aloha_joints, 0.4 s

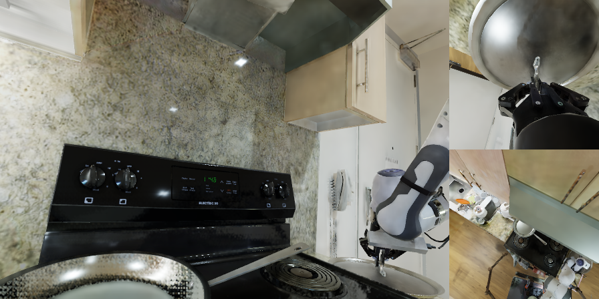R joints -11 55 -29 -94 5 167 41, 601 -488 70, 15 -48 -87, 94 33 -1, 11. Camera 483 476 293, 67 -73 15, -74 -66 9
[-0.188, 0.959, -0.512, -1.645, 0.086, 2.916, 0.712, 0.12]

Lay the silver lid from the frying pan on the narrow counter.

[-0.203, 1.015, -0.508, -1.601, 0.099, 2.937, 0.735, 0.00]
